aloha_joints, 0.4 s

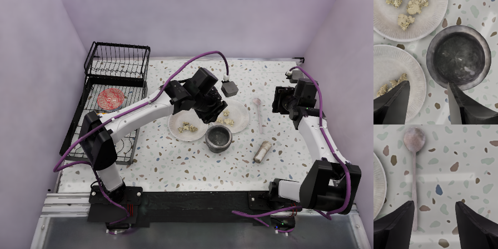R joints -7 71 49 -16 -6 -5, 355 -330 155, 79 1 -62, 2 -100 1, 43. L joints -52 97 90 -40 8 7, 262 -52 206, 31 -60 -73, -88 -47 2, 39. Camera -195 32 942, 49 1 -87, 4 -100 1
[-0.900, 1.696, 1.562, -0.699, 0.132, 0.123, 0.45, -0.124, 1.245, 0.859, -0.283, -0.102, -0.087, 0.50]

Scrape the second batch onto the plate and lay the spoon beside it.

done
